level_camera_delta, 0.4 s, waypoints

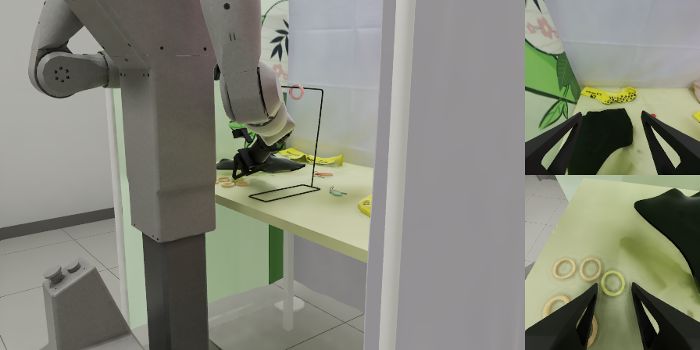R -66 319 1448, -52 71 47, 67 1 74, 51. L -19 65 1618, 75 39 54, 60 -4 -80, 89. Camera 338, 0 22 98, 100 1 0

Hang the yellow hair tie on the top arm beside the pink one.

R498510503500501499499 L498499501
